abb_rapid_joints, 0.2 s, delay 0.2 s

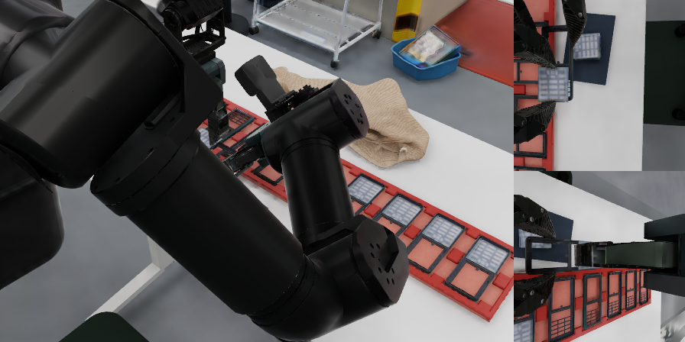R joints -27 -34 46 -106 -2 36 59, 389 14 62, -2 70 -71, 100 3 0, 54. L joints -113 21 -139 -104 -3 -13 -46, 386 82 83, 0 0 -100, -3 100 0, 51. Camera -182 -559 763, 55 49 -67, 67 -75 0
T_ROB_R: MoveAbsJ [-27.3,-34.0,45.7,-106.4,-1.7,35.5,58.8], vmax, fine, tool0;
T_ROB_R: g_MoveTo 53.6;
T_ROB_L: MoveAbsJ [-112.9,21.4,-138.7,-103.5,-2.6,-12.7,-45.7], vmax, fine, tool0;
T_ROB_L: g_MoveTo 50.8;

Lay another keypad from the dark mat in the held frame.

T_ROB_R: g_MoveTo 39.6;
T_ROB_L: MoveAbsJ [-111.2,20.5,-138.9,-102.4,-2.8,-11.7,-45.1], vmax, fine, tool0;
T_ROB_L: g_MoveTo 45.9;
